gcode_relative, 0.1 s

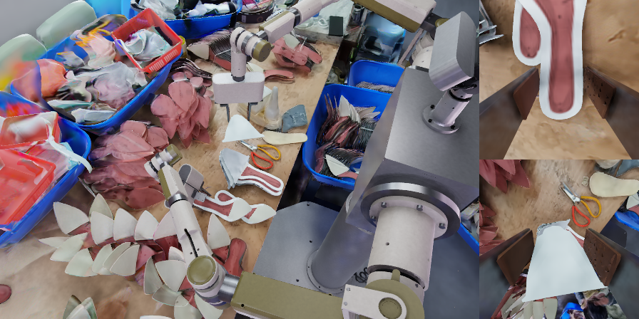R 485 -139 263, 1 0 -100, -88 -48 -1, 58. L 520 88 27, -30 -29 -91, -2 95 -30, 52. Camera 175 547 1073, 24 -53 -81, -91 -41 0

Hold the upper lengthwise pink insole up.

T1 G91 G1 X0.0 Y0.0 Z0.0 A0.0 B0.0 C0.0 S32.3
T2 G91 G1 X0.0 Y0.0 Z0.0 A0.0 B0.0 C0.0 S25.6
